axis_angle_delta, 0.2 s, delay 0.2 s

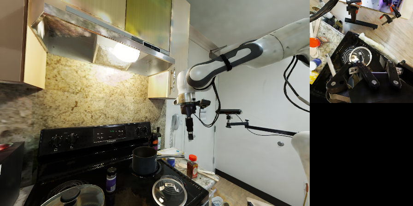R 416 -49 363, -16 9 -98, -17 98 11, 53. Camera 339 505 520, 46 -89 1, -89 -46 5

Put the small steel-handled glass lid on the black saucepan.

position: 3.4 1.0 -5.0; rotation: -0.49 -0.50 0.72 6.6; gripper: 5.3
